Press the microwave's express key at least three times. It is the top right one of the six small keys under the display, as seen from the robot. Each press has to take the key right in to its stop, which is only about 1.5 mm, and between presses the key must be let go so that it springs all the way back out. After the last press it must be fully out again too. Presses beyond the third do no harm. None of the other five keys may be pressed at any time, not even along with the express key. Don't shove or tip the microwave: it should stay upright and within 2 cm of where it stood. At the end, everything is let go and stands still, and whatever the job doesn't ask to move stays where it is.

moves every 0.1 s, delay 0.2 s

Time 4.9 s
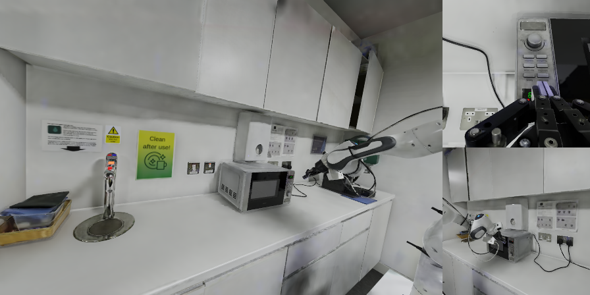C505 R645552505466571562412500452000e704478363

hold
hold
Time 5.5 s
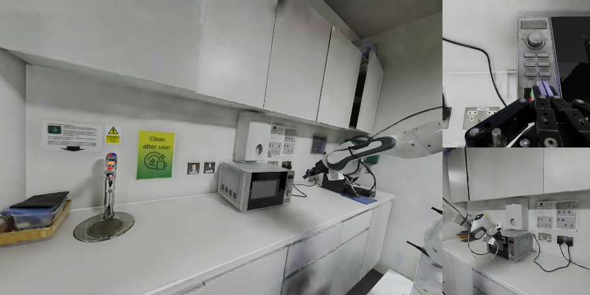C505 R646551505466570562412499453000e704478363

R490519518
R485528527
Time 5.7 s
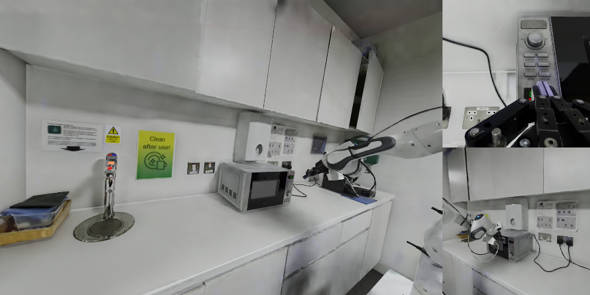C505 R646552505466570562412499453000e704478363

R483531532
R483528534
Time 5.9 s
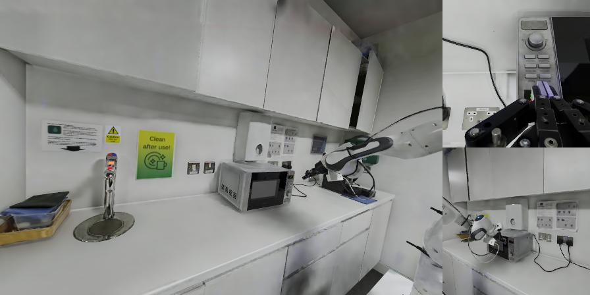C505 R645554507466570563412499453000e702478365

R485522532
R487515528
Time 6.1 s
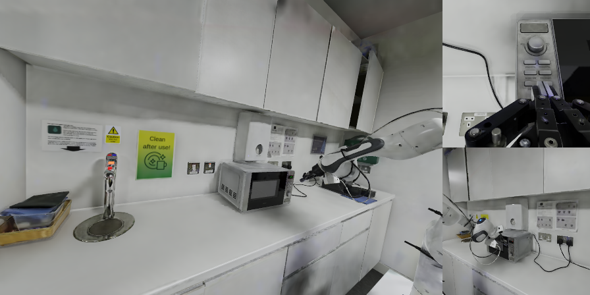C505 R643559510466570562412499453000e700478371

R489510524
R491506521
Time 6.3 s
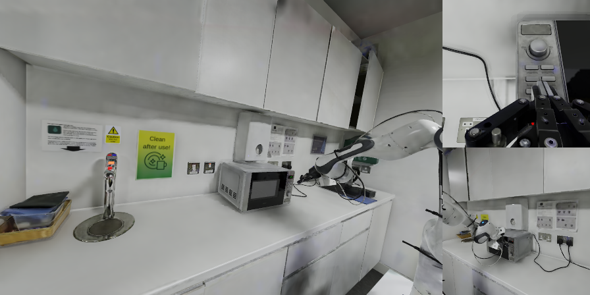C505 R641564513466571562412499453000e697478377

R492503518
R493502516
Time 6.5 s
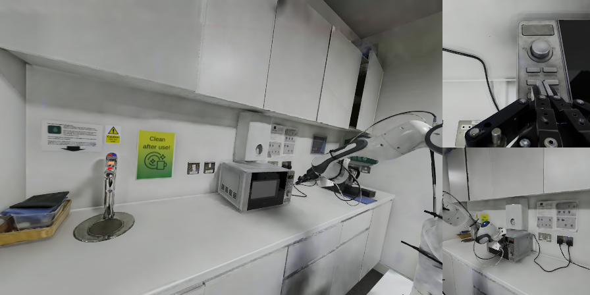C505 R640566516466571562412499453000e694478380

R493502514
R493502514
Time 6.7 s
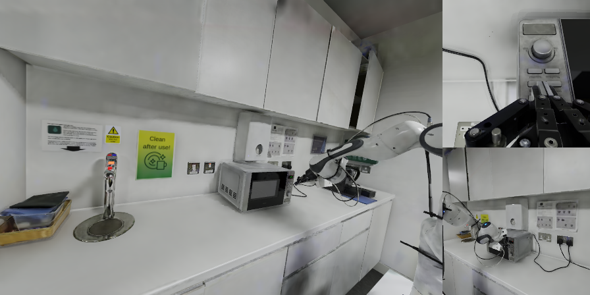C505 R639567517466571562412499453000e693479382

R493502514
R494500512
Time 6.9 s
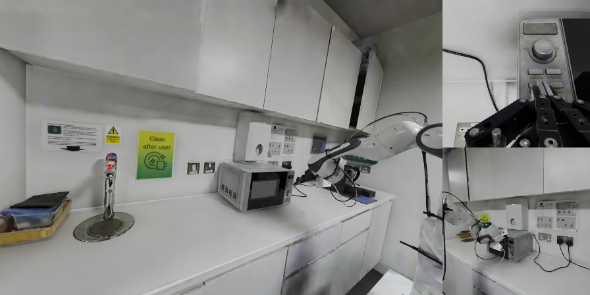C505 R639568518466571562412499453000e691479383

R495498510
R495496508
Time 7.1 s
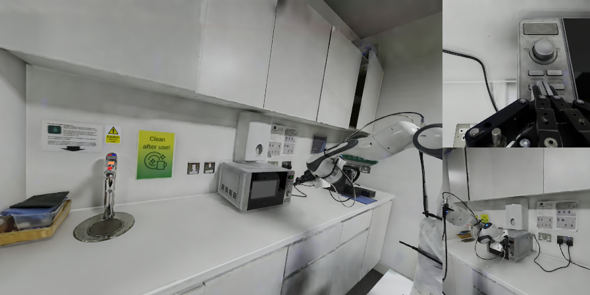C505 R639569519466571562412499453000e690479384

R496495507
R497496505
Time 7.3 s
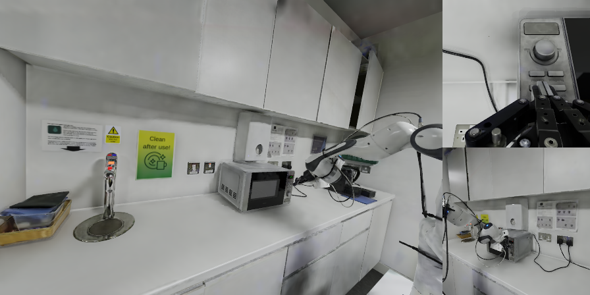C505 R638569520467571562412500453000e689480385

R498498503
hold
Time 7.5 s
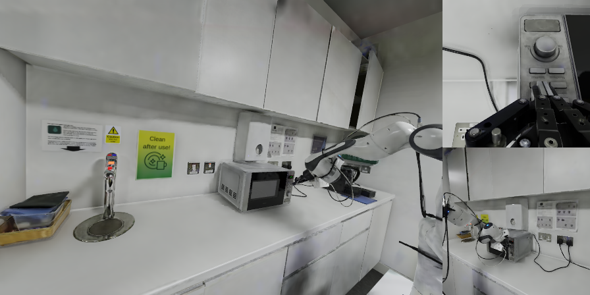C505 R638569521466570563412500453000e689480386

hold
hold
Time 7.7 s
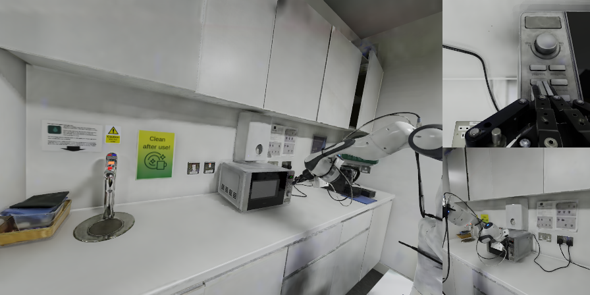C505 R637568522466570563412500453000e688480386

hold
hold
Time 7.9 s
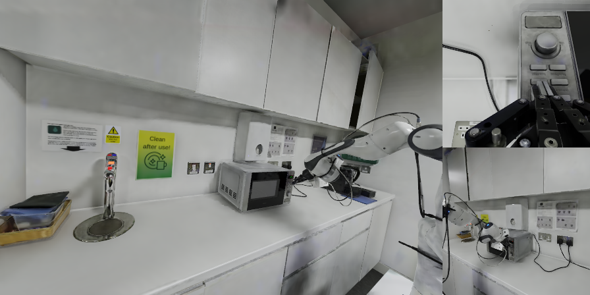C505 R637568522466570563412500453000e688480386

hold
R498500501
R496499503
R496499505
R496499507
R497500506
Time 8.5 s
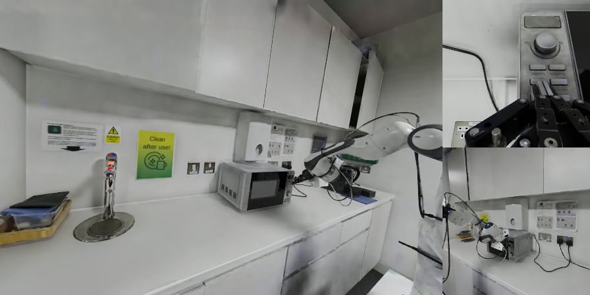C505 R637568522466570563412500452000e688480386

R498501505
R498501504
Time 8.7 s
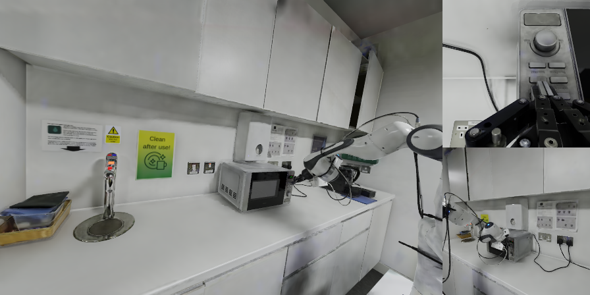C505 R636568523466570563412500452000e687480386

R498501503
R500500500
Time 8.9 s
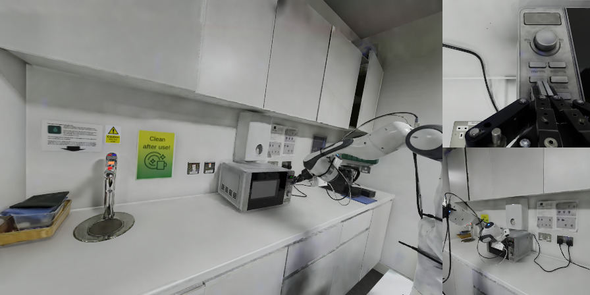C505 R636568523466570562412500452000e687480387

hold
hold
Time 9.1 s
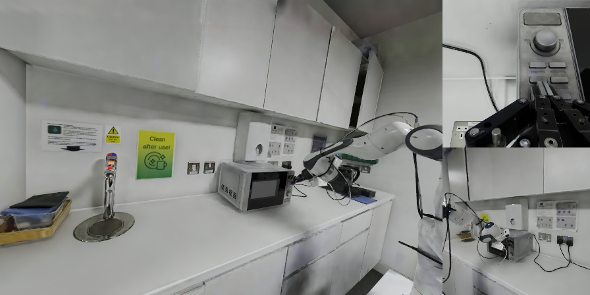C505 R636568523466570562412500453000e687480387

hold
R501500497
R503500495
R503500494
R503500494
R503500494
R503500494
R503500494
R503500494
R503499495
R503498496
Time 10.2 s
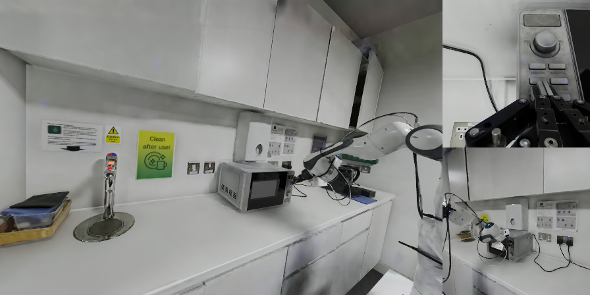C505 R636569523466571562412500452000e687480387

R502498498
R502498499
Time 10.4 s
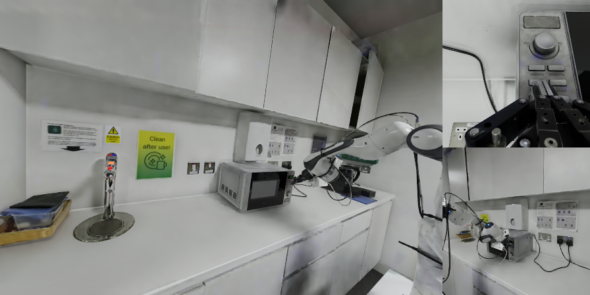C505 R637569522466571562412500452000e688480386

hold
hold
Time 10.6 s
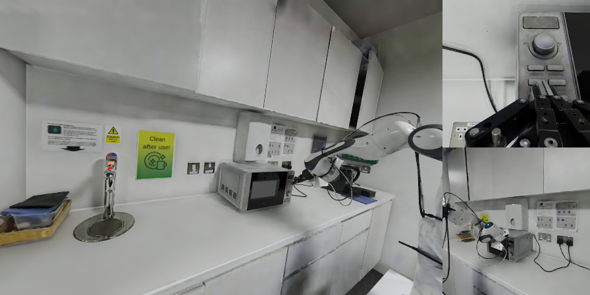C505 R637568521466571562412500452000e688480386

hold
hold
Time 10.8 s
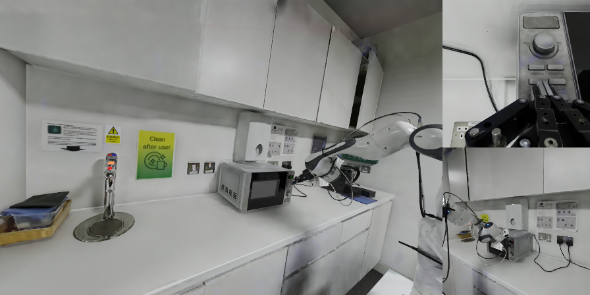C505 R637568521466571562412500452000e689480385

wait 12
R498501503
R497500506
R496499507
R496499509
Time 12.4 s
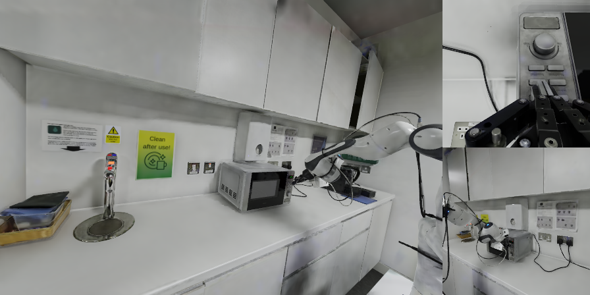C505 R637568521466571562412500452000e689480386

R496498508
R496498507
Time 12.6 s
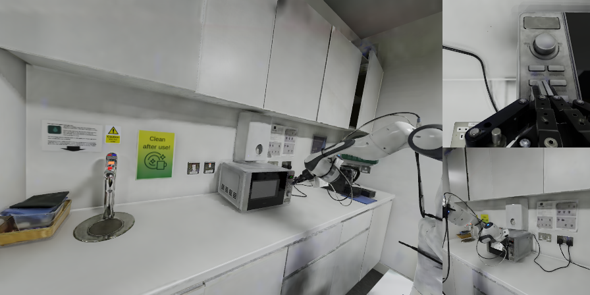C505 R637568522466571562412500452000e688480386

R497498506
R497498505
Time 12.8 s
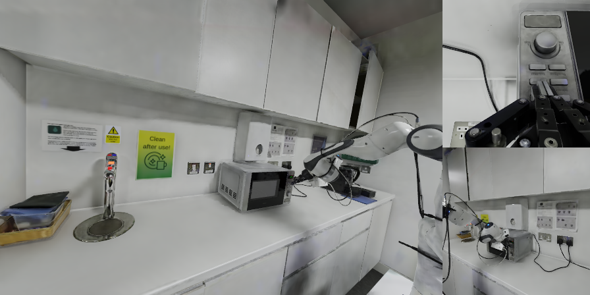C505 R637568522467571562412501452000e687480386

R497498504
R497498504
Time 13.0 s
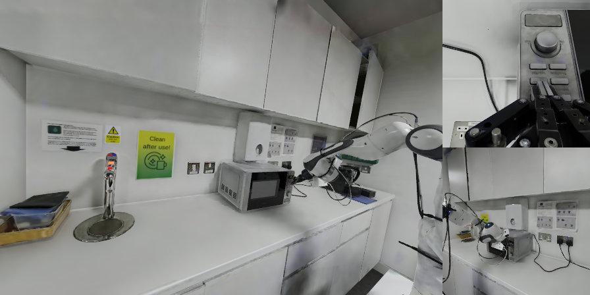C505 R637568523467571563412501452000e687480387

R497498504
R497498504
R497498504
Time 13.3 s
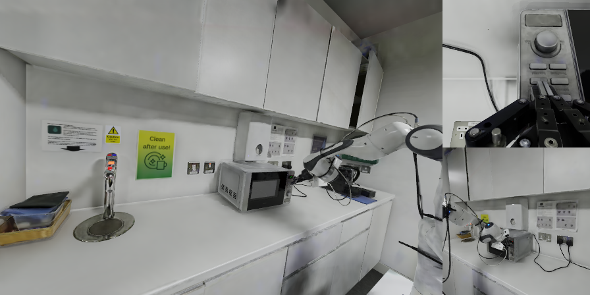C505 R636568523467571563412501453000e687480387

R500500500500500500500
hold
